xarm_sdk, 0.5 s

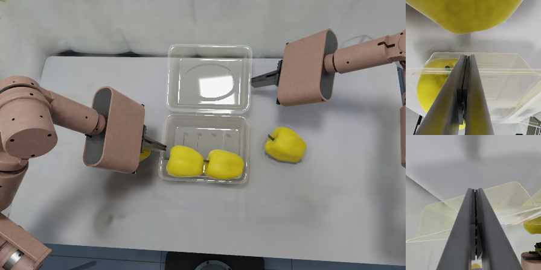R 611 -96 59, 12 69 -71, -99 17 0, 0. L 441 128 57, -1 -43 -90, 100 -1 0, 0. Camera 292 -22 711, 27 7 -96, 5 -100 -6
right.set_servo_cartesian([611.2, -96.2, 59.2, 179.9, 44.6, -99.9])
right.set_gripper_position(0)
left.set_servo_cartesian([440.8, 128.4, 56.6, -179.9, 25.2, 89.6])
left.set_gripper_position(0)

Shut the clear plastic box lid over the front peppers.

right.set_servo_cartesian([599.5, -95.4, 88.9, 180.3, 44.7, -99.4])
left.set_servo_cartesian([440.6, 132.1, 55.0, -179.8, 24.8, 89.8])
